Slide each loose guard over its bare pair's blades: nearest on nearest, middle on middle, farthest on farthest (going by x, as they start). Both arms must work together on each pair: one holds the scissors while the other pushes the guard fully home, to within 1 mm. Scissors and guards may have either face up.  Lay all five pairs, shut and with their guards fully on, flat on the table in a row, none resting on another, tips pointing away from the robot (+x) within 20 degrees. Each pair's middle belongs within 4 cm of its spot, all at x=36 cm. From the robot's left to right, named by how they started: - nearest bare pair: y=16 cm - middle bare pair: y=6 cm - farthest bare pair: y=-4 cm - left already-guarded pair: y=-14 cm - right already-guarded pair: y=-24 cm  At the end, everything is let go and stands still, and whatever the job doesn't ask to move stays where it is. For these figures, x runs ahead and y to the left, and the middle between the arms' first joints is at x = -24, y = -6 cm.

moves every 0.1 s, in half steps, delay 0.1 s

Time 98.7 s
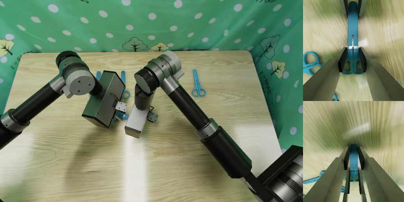C567 R493658293493600502470500405015e566604238 L478658298526596492471500404021e398606242

R483498504
R487498503
R490498499
R494498500 L504498501
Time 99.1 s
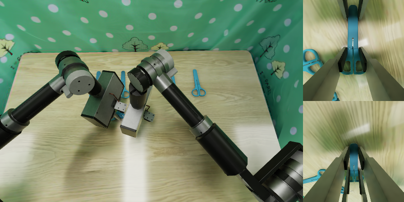C567 R491658294495600501470500405015e564601239 L477658298525596492472499404021e398606242

R496498501 L504498499
R496498499 L504498499
R496498499 L504498499
R496498499 L504498499
R496498499 L504498499
R496498499 L504498499
R496498499 L504498499
R496498499501500502514 L504498499
R496498499501500502511 L504498501
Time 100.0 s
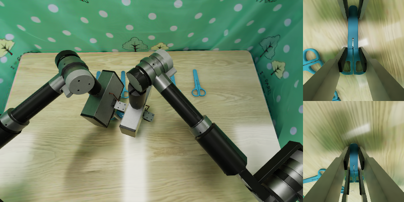C567 R490658294494600502470500405020e564601239 L477658299526596492471500404021e398606242

hold
hold
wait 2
R502496499
R507490498
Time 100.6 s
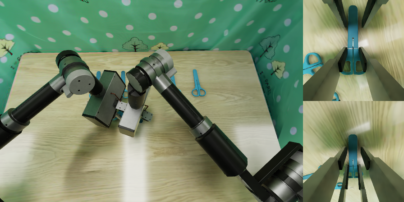C567 R489657294493600503470500405026e564602239 L479657298527596492471500404021e398606242

R518482494
R527476490 L500498500
R542478482 L500488500
R554480473 L500478500
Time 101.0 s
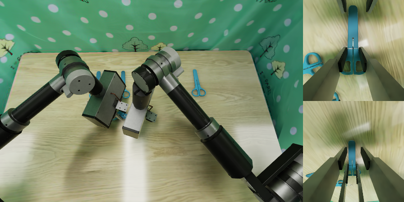C567 R494652292493600503470500405026e567604237 L478657298527596492471500404021e398606243

R568480459 L503474505500492500500
R576478451 L506474508500486500500
R567482457 L514484516500472500500
R554484464 L520494526500458500500
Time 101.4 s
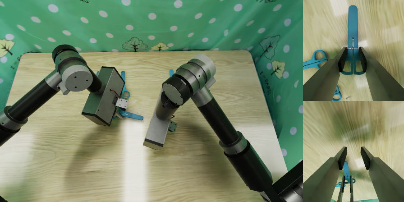C567 R508647283493600503470500404026e577612233 L479652300527596494480499402021e400605243

R535490478 L527498532500444500500
R519496488 L532500537500432500500
R508498494 L533500539500430498500
Re489502487 L535500540500428498500
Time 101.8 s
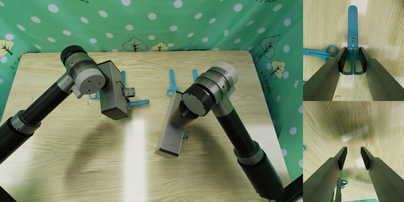C567 R515645278493600503470500405026e581616230 L485651308526596507527500404021e408608241

Re487502486 L537500540500426500500
L535498540500426500500
L535498540500426498500
L537500540500426498500
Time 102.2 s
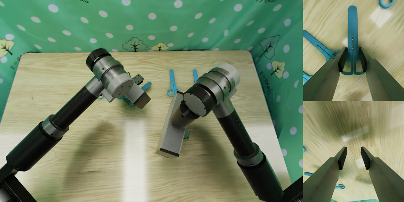C567 R515646278493600503470500405026e580616229 L492651318518596521576500435021e423610239

L538500538498430500500e558472523
L536502536498432500500e549460533
L524506535502446500500
L523512524500458500500
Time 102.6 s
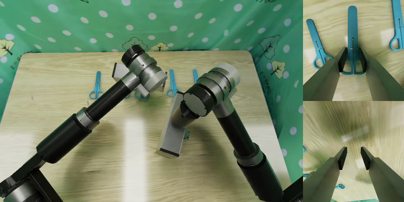C567 R515645278493600503470500405026e580616229 L498653326505596527599500485021e436605243

L515522514500472500500e511474523
L510524509500486500500e487480528
L496520507501494502500
L500516502
